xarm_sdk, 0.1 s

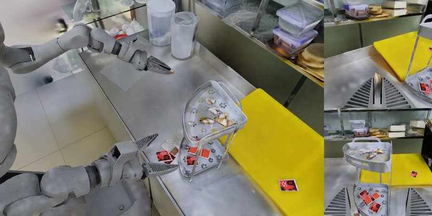R 330 -258 318, 92 0 -38, -2 -100 -3, 119. L 585 108 270, 73 -48 -49, -55 -84 1, 14. Camera 126 -553 983, 34 53 -78, 84 -54 0
right.set_servo_cartesian([330.5, -257.9, 317.7, -175.4, -67.4, -5.3])
right.set_gripper_position(840)
left.set_servo_cartesian([584.9, 107.9, 269.9, 178.5, -60.9, -31.9])
left.set_gripper_position(100)

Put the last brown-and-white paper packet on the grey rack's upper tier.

left.set_servo_cartesian([571.4, 60.9, 320.6, 180.0, -63.5, -44.2])
left.set_gripper_position(72)
